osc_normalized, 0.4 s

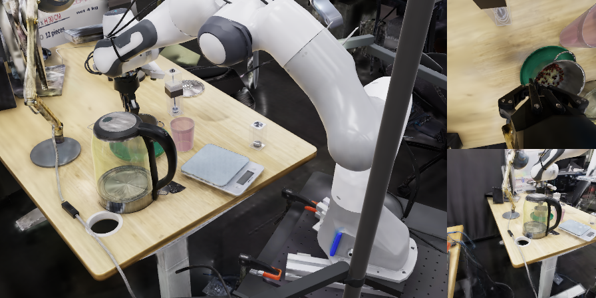R 732 -137 66, -1 0 -100, -82 57 1, 7. Camera -153 853 905, 40 -70 -59, -87 -49 -1

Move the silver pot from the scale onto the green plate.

[0.005, 0.001, -0.084, 0.000, 0.000, 0.000, 1.00]
